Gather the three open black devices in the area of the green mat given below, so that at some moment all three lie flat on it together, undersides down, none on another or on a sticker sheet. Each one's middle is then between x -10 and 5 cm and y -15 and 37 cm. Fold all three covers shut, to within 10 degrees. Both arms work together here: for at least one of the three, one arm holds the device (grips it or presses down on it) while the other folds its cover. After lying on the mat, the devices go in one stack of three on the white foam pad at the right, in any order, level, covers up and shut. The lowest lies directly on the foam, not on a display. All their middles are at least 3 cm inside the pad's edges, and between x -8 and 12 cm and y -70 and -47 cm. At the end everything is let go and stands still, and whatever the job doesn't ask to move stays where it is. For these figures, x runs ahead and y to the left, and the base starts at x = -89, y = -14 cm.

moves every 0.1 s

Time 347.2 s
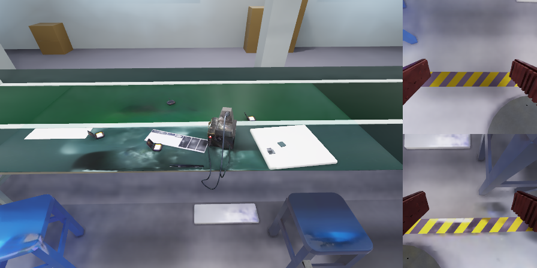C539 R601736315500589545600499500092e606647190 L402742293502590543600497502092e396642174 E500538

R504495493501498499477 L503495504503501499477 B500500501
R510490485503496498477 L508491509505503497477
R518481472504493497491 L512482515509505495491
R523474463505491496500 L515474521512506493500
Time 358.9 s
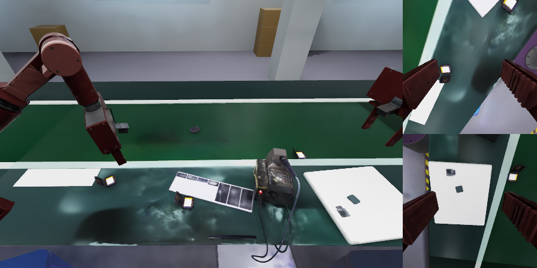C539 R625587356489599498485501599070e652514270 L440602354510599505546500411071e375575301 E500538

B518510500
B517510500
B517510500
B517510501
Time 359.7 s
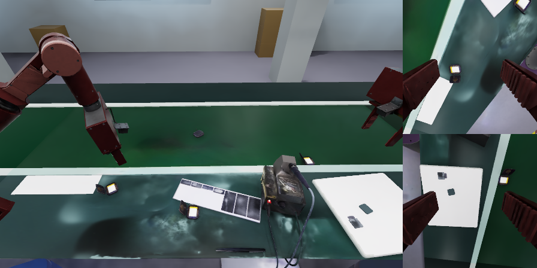C539 R623587355489599498484501599070e650514269 L438602353510599505547500411071e374575299 E500538

B518510500
B518510501
B518510501
B517510500
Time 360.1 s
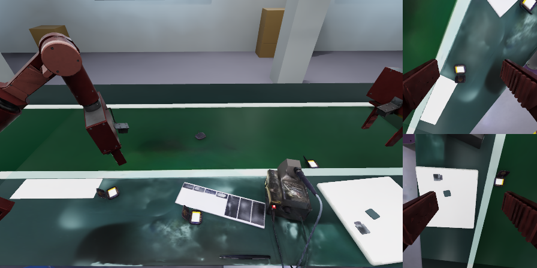C539 R624588356489599497483501599070e652515271 L439603352510599505548500412071e375576297 E500538

B517510500
B517510500
B518509500
B518509501
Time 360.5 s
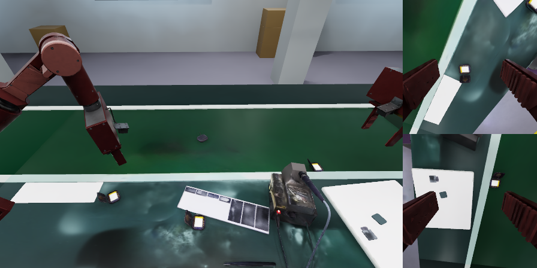C539 R623588355489599497484501599070e651515269 L438602352510599505547500412071e374576298 E500538

B518510501
B518510500
B518510500
B518510500
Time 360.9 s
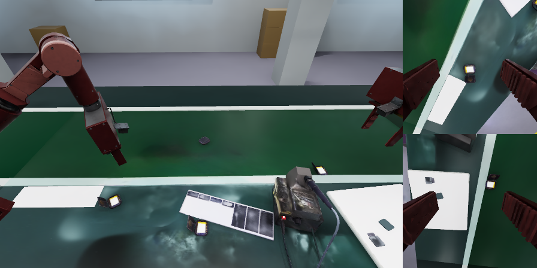C538 R621589361489599497483501599070e649516275 L436604357510599505547500412071e372577302 E500538

B518510501
B517510501
B517510500
B513507500
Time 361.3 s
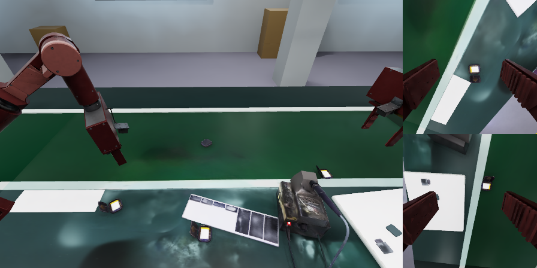C539 R624589356489599497483501599070e652515270 L439603352510599505547500412071e375576297 E500538

B509505500
B505503500
hold
hold
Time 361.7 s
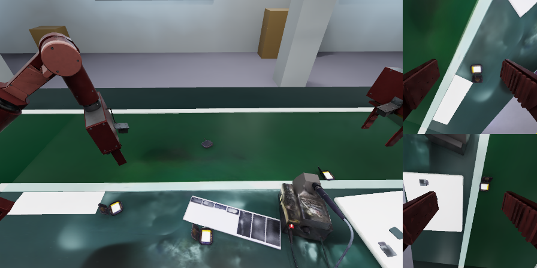C539 R626588355489599498484501599070e653516270 L440603353510599505547500412071e376576299 E500538

hold
R500510506500500499500e499506505
R499538520501501497500e495523518
R498572533501503495500e491544530
R499596536501504495500e487561535
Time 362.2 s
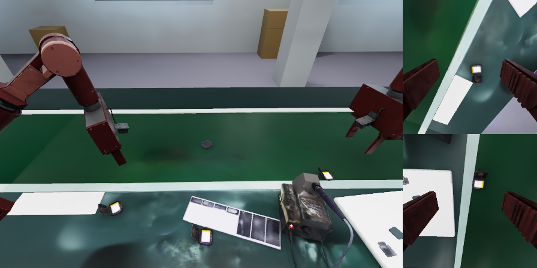C539 R626609366494600500487499599070e650527277 L440603353510599505547500412071e376576299 E500538

R499606529500504495500e487567531
R501595517499504496500e488561522
R500564506499503497500e492541512
R500527501e497516504
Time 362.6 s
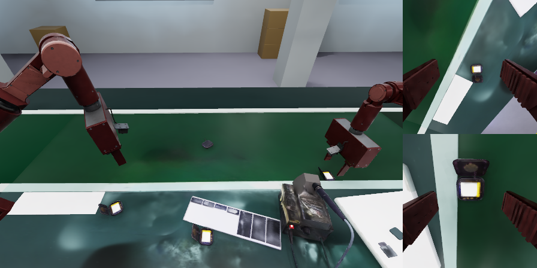C539 R626641372500600499492501600070e646548286 L440603353510599505547500412071e376576299 E500538

R500506500
hold
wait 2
R499510502e498505502
R499528504500501500500e494515505
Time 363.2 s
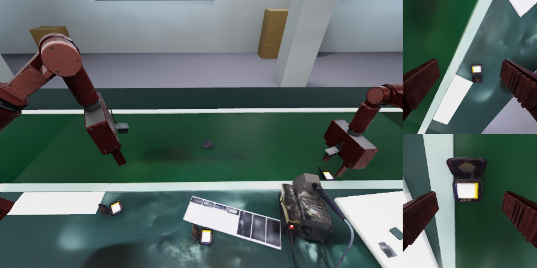C539 R626644373500600500493500600070e646550286 L440603353510599505547500412071e376576299 E500538

R499533503e493517505
R499518500e497509503
R499505499
hold
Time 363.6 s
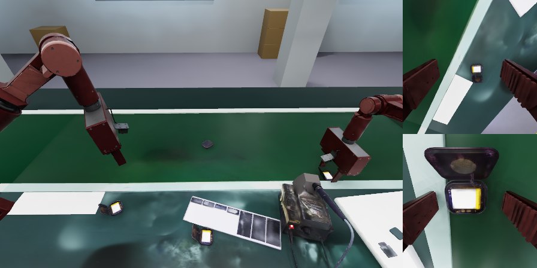C539 R626651373500600499493501600070e644554287 L440603353510599505547500412071e376576299 E500538

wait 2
R500501500
R500502500
R500502500
R500503500
R500503500
R500502500
R500502500
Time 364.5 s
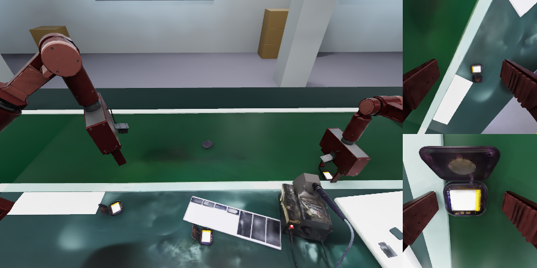C539 R626652373500600500493500600070e644554288 L440603353510599505547500412071e376576299 E500538

R500503500
R500503500
R500503500
R500503500
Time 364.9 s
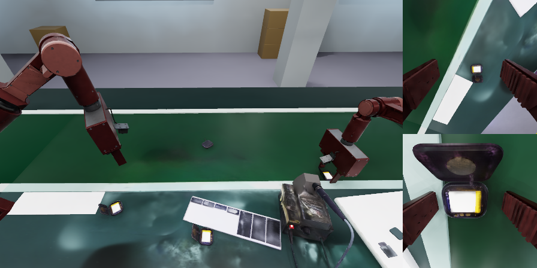C539 R626653373500600500493500600070e644554288 L440603353510599505547500412071e376576299 E500538

hold
R500500500
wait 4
R500499501
R500499504
R499500507
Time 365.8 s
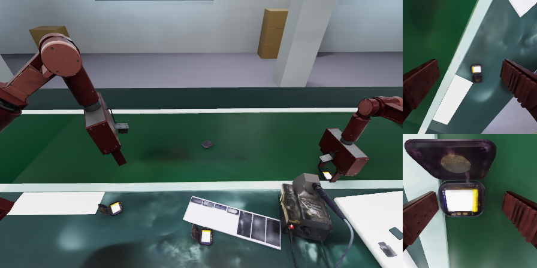C539 R626653375500600500493500600070e643555288 L440603353510599505547500412071e376576299 E500538

R499500507
R499500507
R500500504
R499500504
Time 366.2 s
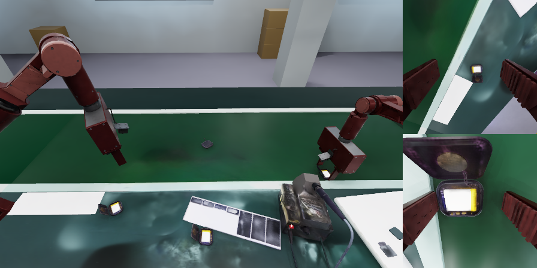C539 R626653377500600500493500600070e640556290 L440603353510599505547500412071e376576299 E500538

R499500504
R499500504
R499501504
R499501504
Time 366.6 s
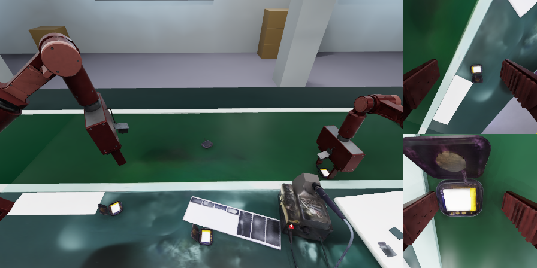C539 R626653378500600499493501600070e637556291 L440603353510599505547500412071e376576299 E500538

R499500504
R499500504
R499500502
R500500502
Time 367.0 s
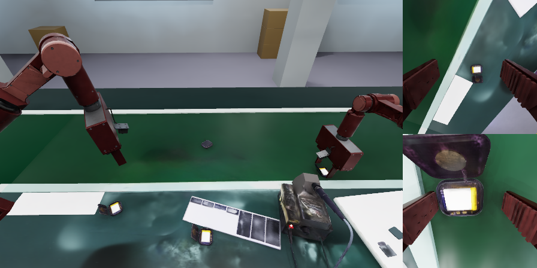C539 R626653380500600500493500600070e635556292 L440603353510599505547500412071e376576299 E500538

R500500503
R499500503
R499500502
R499500502
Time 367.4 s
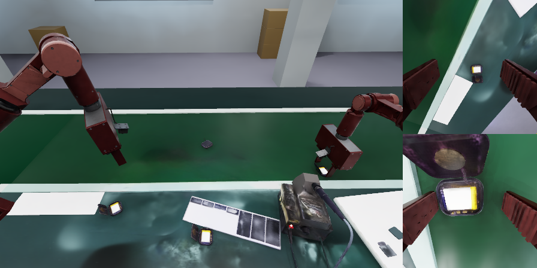C539 R626653381500600500493500600070e634557293 L440603353510599505547500412071e376576299 E500538

R499500503
R499500501
R500500499
R500500498
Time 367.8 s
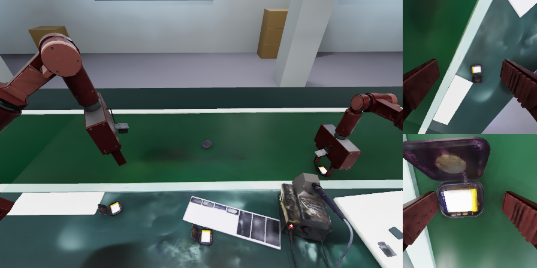C539 R625653381500600500492500600070e633557293 L440603353510599505547500412071e376576299 E500538

R500500497
R501500497
hold
hold
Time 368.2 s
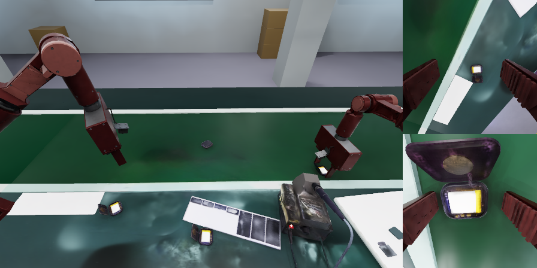C539 R625653380500600500492500600070e635557293 L440603353510599505547500412071e376576299 E500538

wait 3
R499501500
R499502500
R500503500
R500503500
R500502500
R500502500
R499502500
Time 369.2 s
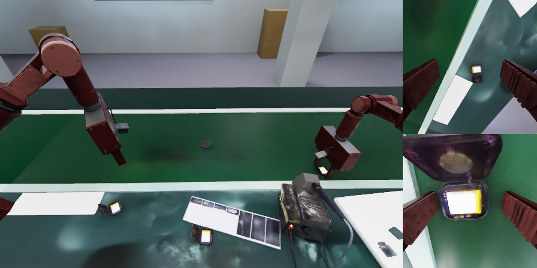C539 R625654380500600500493500600070e635557293 L440603353510599505547500412070e376576299 E500538

R499502500
R500503500
R500503500
R500503500
R500500500
R500500500
R501500500
R500499500
R500499500
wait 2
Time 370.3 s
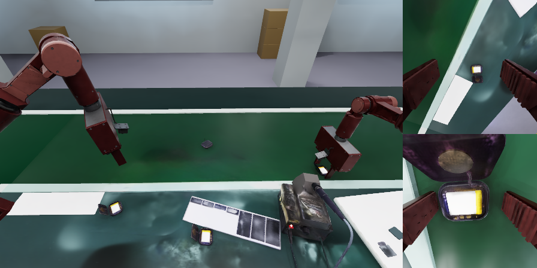C539 R625654380500600500493500600070e635557293 L440603353510599505547500412071e376576299 E500538

R499500500500500500460
R499499500500500500460
R500500500500500500460
R500500500500500500460
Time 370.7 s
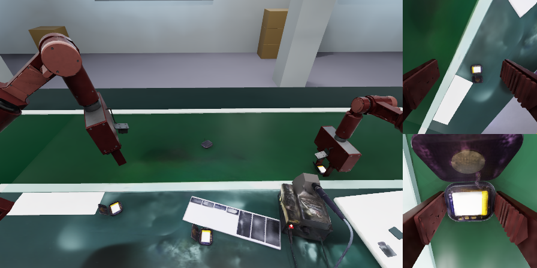C539 R625654380500600500493500600050e635557293 L440603353510599505547500412070e376576299 E500538

R500500500500500500460
hold
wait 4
R494489500500502500490
R487478500500504500490
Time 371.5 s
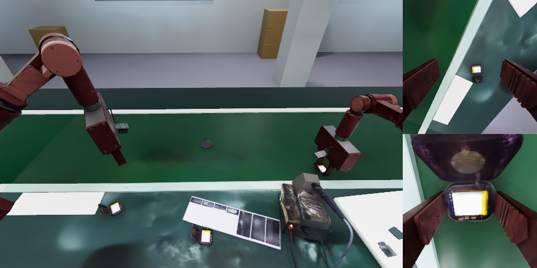C539 R624652380500600500495500600050e635556293 L440603353510599505547500412070e376576299 E500538

R474473500500509500490
R463472500500514500490
R458471500500515500490
R457471500500515500490
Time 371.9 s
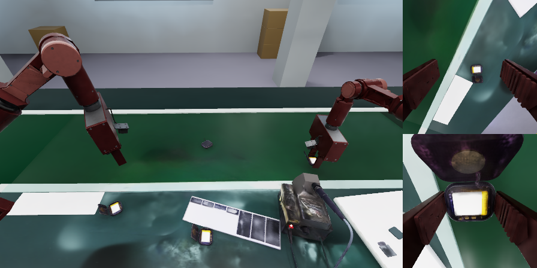C539 R609640380500600500517500599049e632550294 L440603353510599505547500412070e376576299 E500538

R457471500500514500490
R457472499500514500490
R457472499500514500490
R457472500500514500490
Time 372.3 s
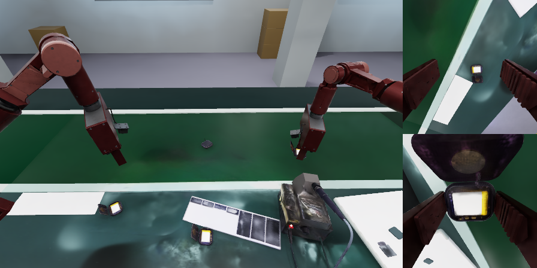C539 R592628380500600499538501592049e624544296 L440603353510599505547500412070e376576299 E500538

R458472500501514500490
R459472500501514500490
R469479500500510500490
R478486500500507500490
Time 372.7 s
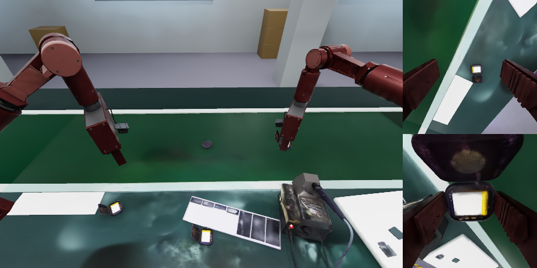C539 R577618380500600500554500584049e615539298 L440603353510599505547500412070e376576299 E500538

R489493500500504500490
R497498500
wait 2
B497503500
B492505500
B488507500
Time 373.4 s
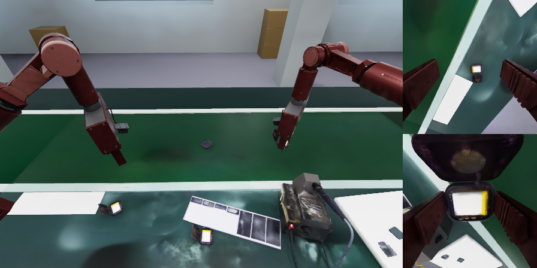C539 R575617380500600500556500583049e613539298 L440603352510599505547500412070e376576298 E500538

B485508500
B484509500
B483509500
B483509500
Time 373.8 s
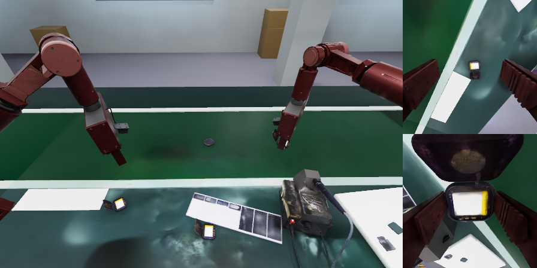C539 R573616385500600500556500583049e611537304 L438601358510599505547500412070e374575304 E500538

B483509500
B483509500
B483509500
B483509500
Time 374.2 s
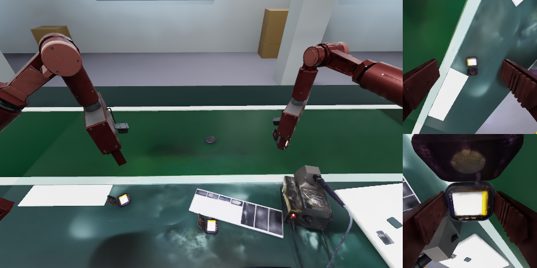C539 R574616379500600500556500583049e612538297 L439602351510599505547500412070e375575297 E500538

B483509500
B483509500
B484509500
B488507500
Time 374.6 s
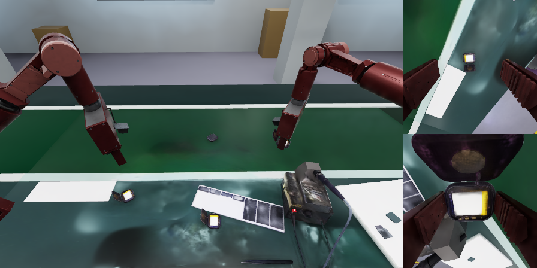C538 R575619380500600500555500583049e615541299 L441605351510599505548500412070e377578296 E500538

B492505500
B496503500
hold
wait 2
R494502498e497501501
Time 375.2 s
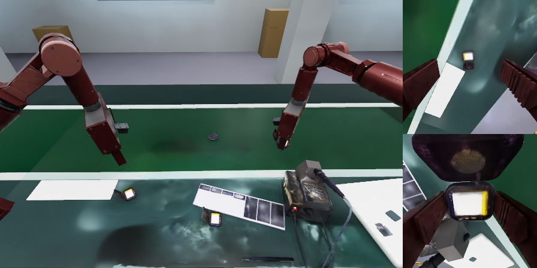C538 R575619380500600500555500583049e614541300 L441605351510599505548500412070e377578296 E500538

R479507493e492503502
R460512486499499499490e484506504
R442517478499499498490e475509506
R427522469499500498490e469511506
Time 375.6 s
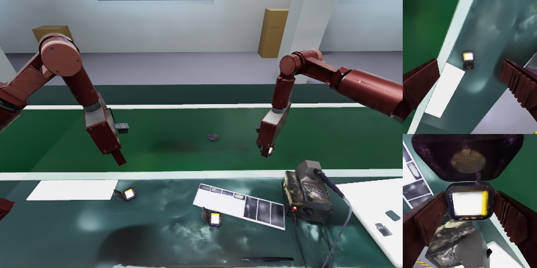C538 R557624373502600499556500583049e607543301 L441605351510599505548500412070e377578296 E500538

R418524459500499498490e465512505
R413524450e463513504
R413524442e461514502
R416522435e460515500
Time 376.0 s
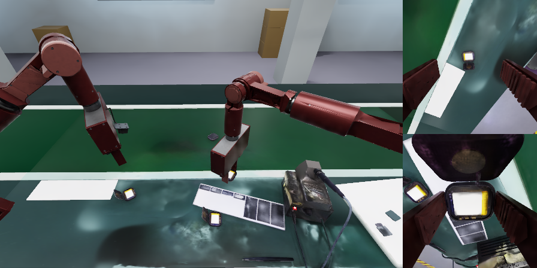C538 R521634352504600499556498583049e593548302 L441605351510599505548500412070e377578296 E500538

R421519432e461514498
R430515432500499501490e464513497
R440512435500499502490e470512496
R453508444500499502490e476510496
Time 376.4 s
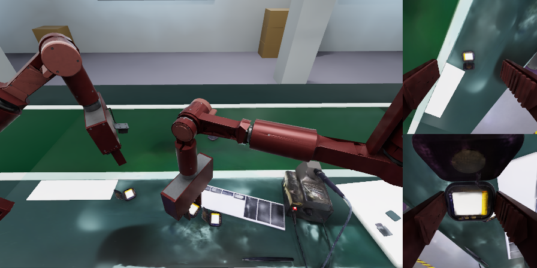C538 R493640325503600500556499583049e579553301 L441605351510599505548500412070e377578296 E500538

R467506457500499502490e482507497
R481503474e490504498
R493501490e496502499
R498500498
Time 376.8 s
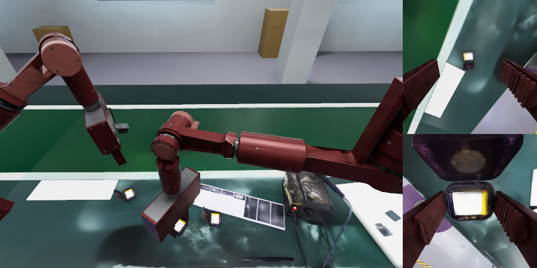C538 R486641315501600500555500584049e574555300 L441605351510599505548500412070e377578296 E500538

hold
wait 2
R500513500e499503500
R500535500e497509500
R500539500e496510499
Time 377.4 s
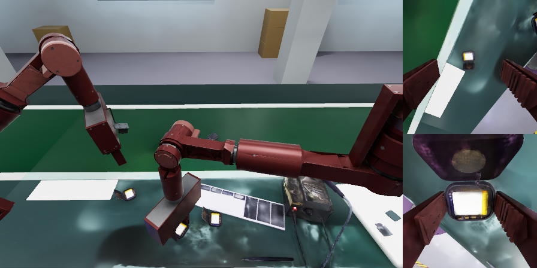C538 R486650316501600500556500583049e574557300 L441605351510599505548500412070e377578296 E500538

R500520499e498505500
R500505499
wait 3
R500501500
R500502500
R500503500
R500503500
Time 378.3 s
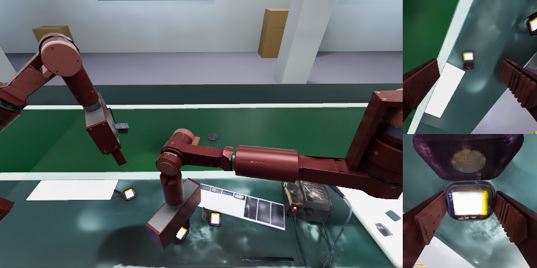C538 R486653316501600500556500583049e573559300 L441605351510599505548500412070e377578296 E500538

R500503500
R500502500e502510500
R500502500e502512500
R499503499
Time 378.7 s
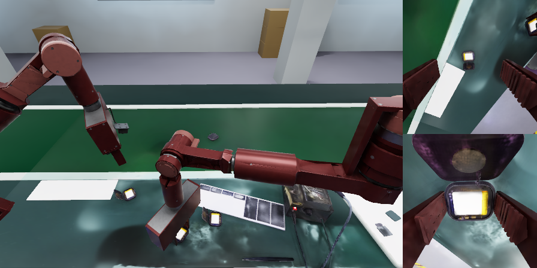C538 R486654316501600500555500583049e573561300 L441605351510599505548500412070e377578296 E500538

R500503500
R500502500
R500503500
R500502500
